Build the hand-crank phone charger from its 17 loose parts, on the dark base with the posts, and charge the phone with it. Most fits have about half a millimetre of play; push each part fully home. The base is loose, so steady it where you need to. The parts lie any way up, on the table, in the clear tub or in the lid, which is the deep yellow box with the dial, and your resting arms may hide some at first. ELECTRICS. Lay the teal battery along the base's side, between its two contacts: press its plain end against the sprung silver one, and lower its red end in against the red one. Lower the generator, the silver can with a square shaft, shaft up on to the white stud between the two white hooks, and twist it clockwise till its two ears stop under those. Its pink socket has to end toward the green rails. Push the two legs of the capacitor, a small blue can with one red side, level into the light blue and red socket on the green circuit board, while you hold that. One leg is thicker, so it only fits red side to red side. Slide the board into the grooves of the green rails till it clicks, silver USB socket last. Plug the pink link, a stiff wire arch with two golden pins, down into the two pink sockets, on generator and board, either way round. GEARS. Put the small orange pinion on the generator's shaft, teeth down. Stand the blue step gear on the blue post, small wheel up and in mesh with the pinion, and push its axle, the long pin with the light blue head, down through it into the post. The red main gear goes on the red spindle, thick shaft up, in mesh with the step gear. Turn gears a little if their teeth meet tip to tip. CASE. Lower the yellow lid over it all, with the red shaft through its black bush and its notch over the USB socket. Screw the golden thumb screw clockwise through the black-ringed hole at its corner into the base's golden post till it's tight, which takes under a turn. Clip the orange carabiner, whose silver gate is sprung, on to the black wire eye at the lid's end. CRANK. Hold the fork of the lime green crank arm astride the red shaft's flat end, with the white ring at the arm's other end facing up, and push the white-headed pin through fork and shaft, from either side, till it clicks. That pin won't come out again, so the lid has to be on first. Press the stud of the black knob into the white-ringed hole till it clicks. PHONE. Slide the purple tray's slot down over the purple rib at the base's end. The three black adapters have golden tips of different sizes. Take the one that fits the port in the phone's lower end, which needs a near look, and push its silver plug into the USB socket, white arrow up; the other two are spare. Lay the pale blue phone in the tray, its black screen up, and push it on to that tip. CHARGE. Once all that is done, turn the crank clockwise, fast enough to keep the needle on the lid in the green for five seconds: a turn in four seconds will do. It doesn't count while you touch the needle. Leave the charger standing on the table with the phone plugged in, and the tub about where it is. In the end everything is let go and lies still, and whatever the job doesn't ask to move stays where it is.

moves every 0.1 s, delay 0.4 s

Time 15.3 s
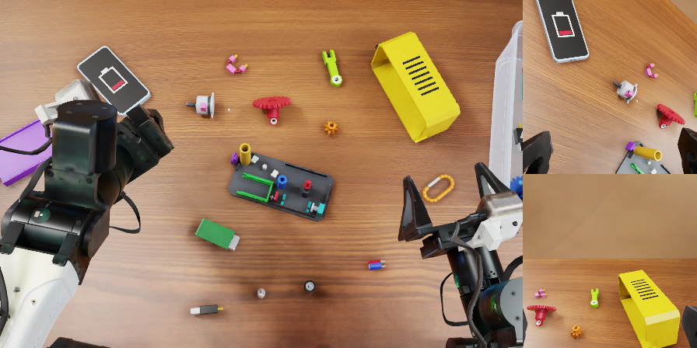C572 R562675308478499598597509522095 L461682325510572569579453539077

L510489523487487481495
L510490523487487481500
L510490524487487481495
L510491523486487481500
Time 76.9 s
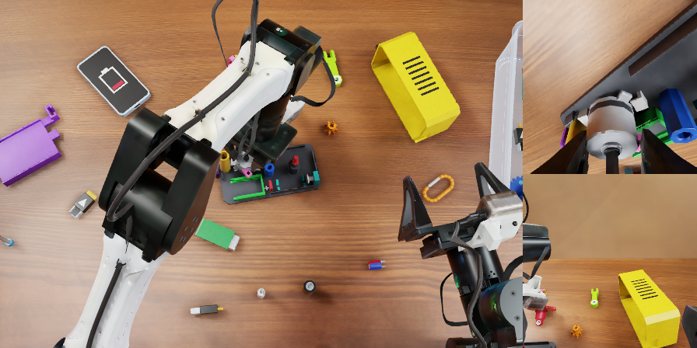C572 R562675308478499598597509522095 L497718326480596479582504443030

L500504500501503497490
L500504500500503497490
L499504499
L500505499
L500506499
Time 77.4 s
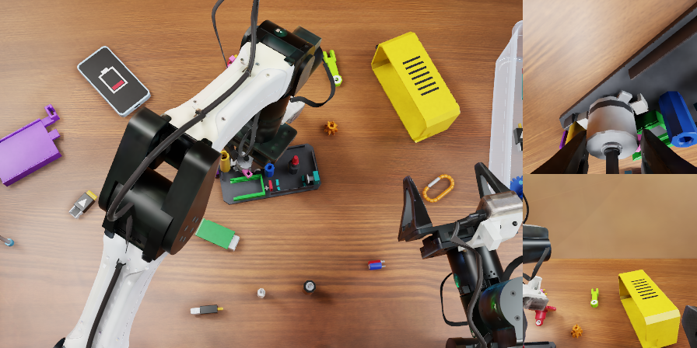C572 R562675308478499598597509522095 L497719326481596480582504442030

L500506499
L500506499
L500506499
L500506498
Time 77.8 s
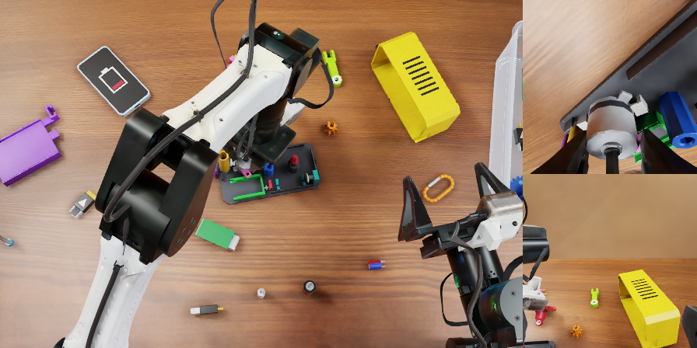C572 R562675308478499598597509522095 L497719326481596481581504441030

L500506499
L500506499
L500506499
L500506499
L500504499499507497490
L499503500499513495490
L499503500499519496490
L499503500499522498490
L500503500499524499490
L499503500499524500490
L499503501500525501490
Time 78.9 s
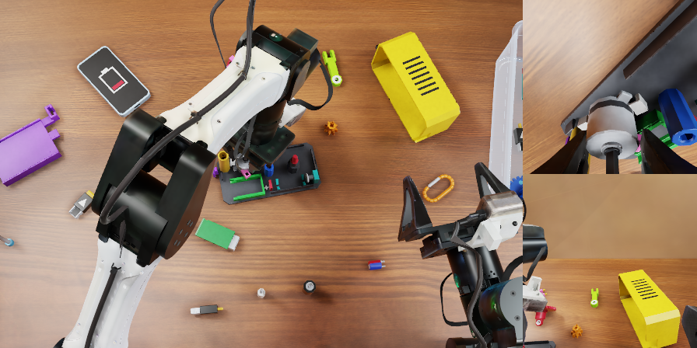C572 R562675308478499598597509522095 L497719326483597483577502436030

L499503501500526501490
L499502501501526502490
L499500501501526502490
L499500501501520502490
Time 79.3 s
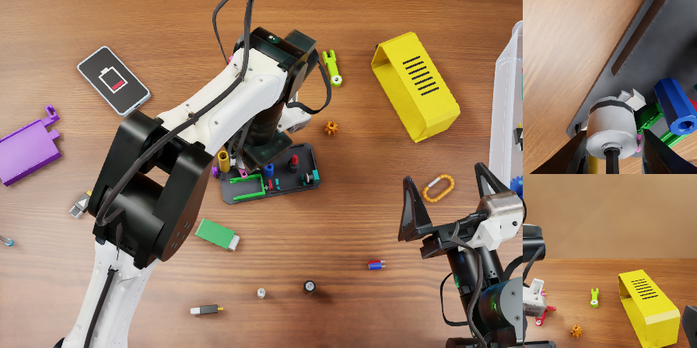C572 R562675308478499598597509522095 L497719326483597484563499422030

L500501501500513502490
L500501501500508501490
L500501501500507501490
L500500501500507501490
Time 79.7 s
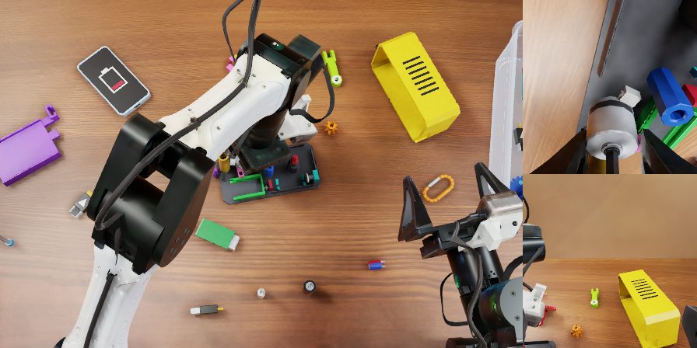C572 R562675308478499598597509522095 L497719327480597489545499411030

L500500500500503501490
L500500499500499500490
L500500499500499500514
L500500499500499500509
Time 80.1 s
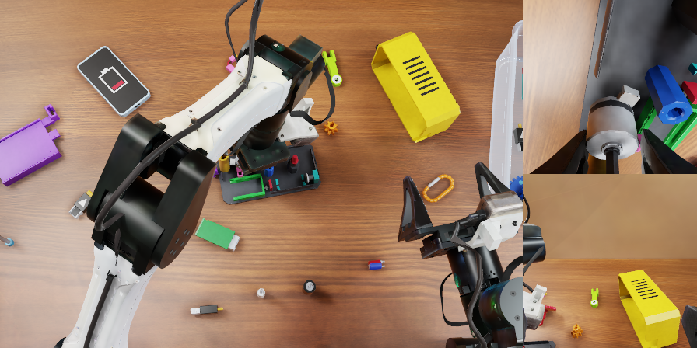C572 R562675308478499598597509522095 L497719327479597490541499409030

L500500499500499500508
hold
hold
hold
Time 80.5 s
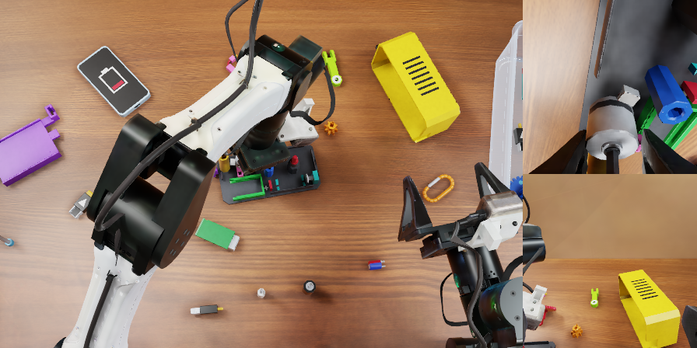C572 R562675308478499598597509522095 L496720326479597490541499409036

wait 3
L503489503502500499500
L504478505
L503473503
L502471502502499499500
L502478501
L504483504503500498500
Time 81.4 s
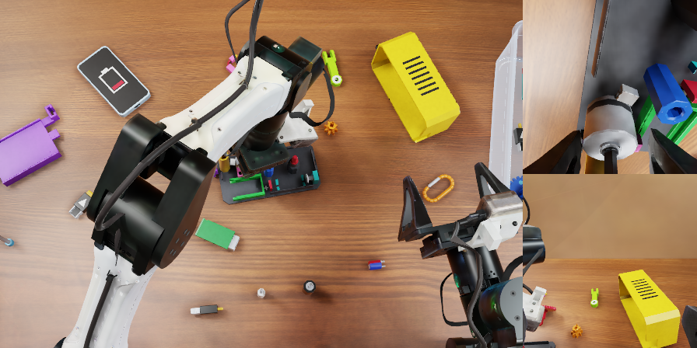C572 R562675308478499598597509522095 L496719326479597489541499409039

L504487505503500498500
L504488504503500498500
L504488504503500498500
L504488504503500498500
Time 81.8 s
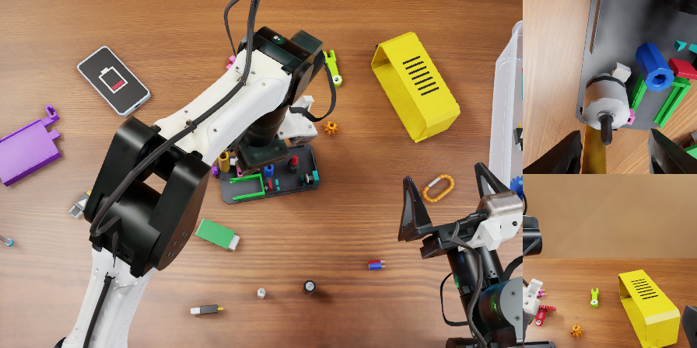C572 R562675308478499598597509522095 L496715325478597488541498409039

L503489503
L502493502
L501498500
hold
hold
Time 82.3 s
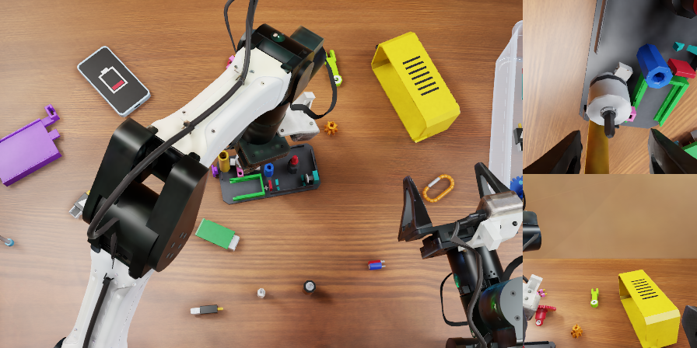C572 R562675308478499598597509522095 L496713326479597490541499409039

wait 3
R505494504496502498494 L491490494502497497500
R511488507491505497494 L483479489504494494500
R515480510489507496500 L476471486505492492500
R516475512490507495493 L474470488507491490500
R517478515490507494493 L472474486506490490500
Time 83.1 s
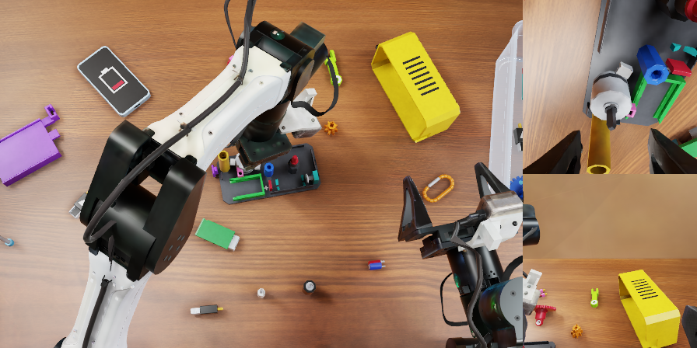C572 R562676309478500598597509522094 L496711326480597491541500409039

R518481516489507494500 L473478483505491490500
R523481522487507493492 L473484483507490488500
R527479528485508493492 L473490483509489485500
R520483522491506494500 L481498486505492489500
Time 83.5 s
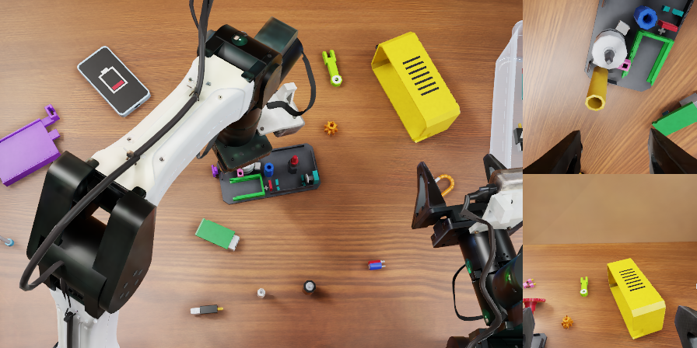C572 R565672312484516597598509515085 L490700322488599498547504412039

R520487523491505495493 L482502485504493489500
R525491525488506495493 L481508485505492488500
R524488525491505495500 L481508484504493490500
R526494526490505495493 L481506485505493489500
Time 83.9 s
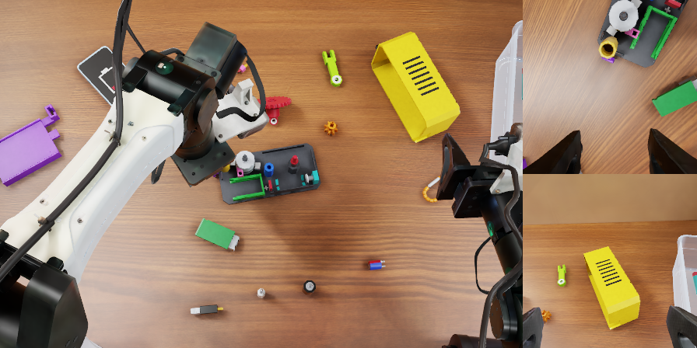C572 R572669319492535593600506506076 L480691318500599510557508418039

R528497527489504496493 L481508486505493488500
R529496529489504496500 L480510485504493489500
R529501528489504496493 L483509485505495489500
R529504528489503496493 L483510485506496489500
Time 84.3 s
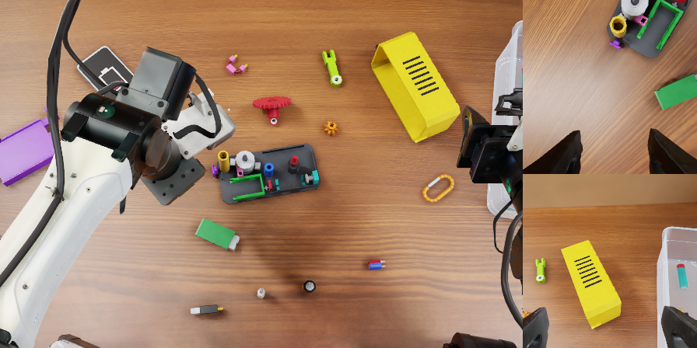C572 R578669327498549587600504500067 L474690314510597521565509425039

R532506529488504496500 L482510485506496488500
R534510528488503497493 L483509485506496488500
R534512526489503497493 L484509486506497488500
R534515525489503498500 L485508486507497488500
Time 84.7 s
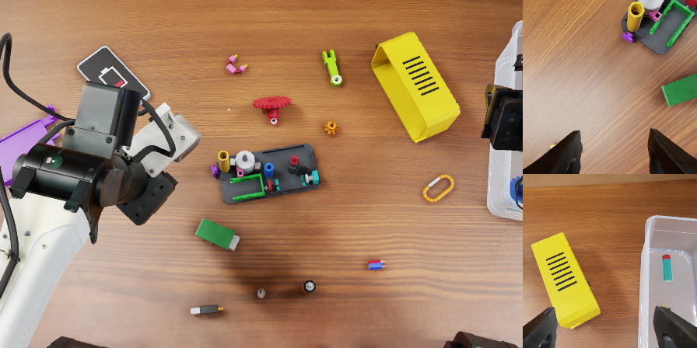C572 R587671335502563578600502495058 L466690310518593531574509433039

R523509517493502498500 L493508491504500491500
R524511516494501498494 L494505492505501490500
R527514515492501499494 L490503492507500489500
R533521519490502499500 L485501490509499489500
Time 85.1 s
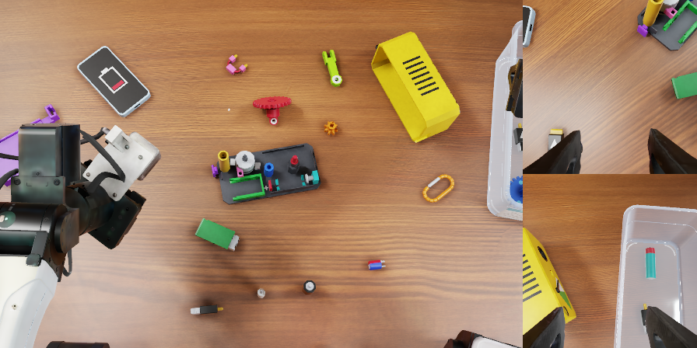C572 R597677344505574567600501491050 L458691305524587543581506442039

R523516513493501499500 L494502493507502491500
R522517512494501499494 L504505496503505494500
R525518512493501499494 L508507497500506495500
R532525515490502500500 L506508497499504496500
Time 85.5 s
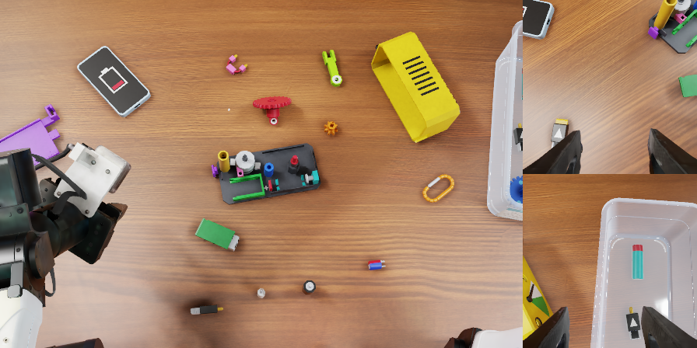C572 R604683349506581559599500489044 L451690302527581552586504449039

R528533514491501500500 L505509497499503497500
R524533516494501499500 L504509497498503497500
R513529517497499499500 L502507499499502498500
R507525519 L501503500
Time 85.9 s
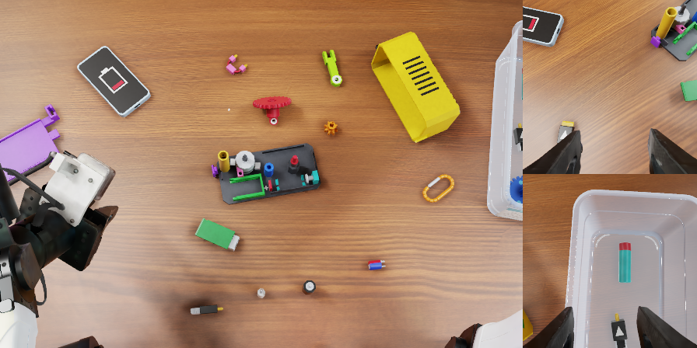C572 R611690353506586551599501487038 L450689302531577556586503449039

R504515514 L501502500
R504514512
R505513513
R504515513
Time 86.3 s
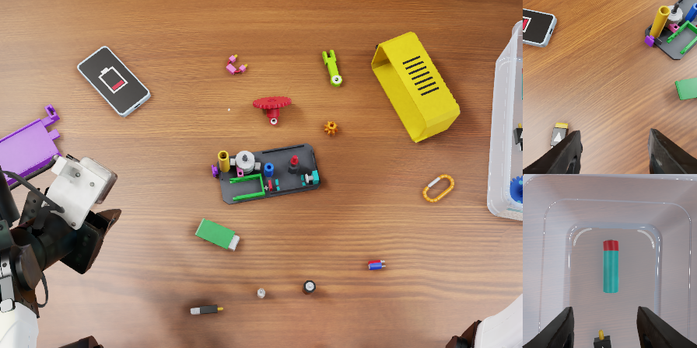C572 R616702357505590544599501486038 L451690301533576555585501447039

R503512510
R502509509
R502507509
R501509509
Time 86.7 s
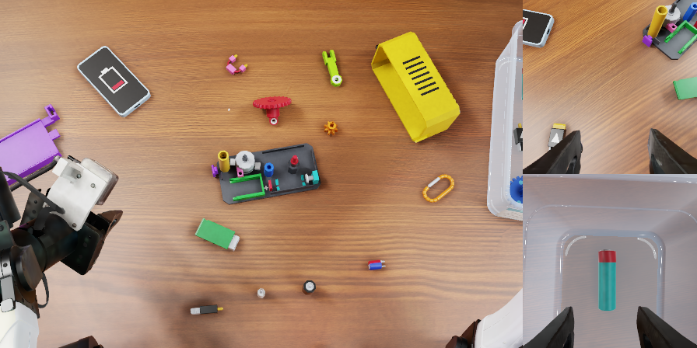C572 R618707359505590544599501486038 L451690301534576555584501446039

R501510508
R500512507
R500512507
R499511506
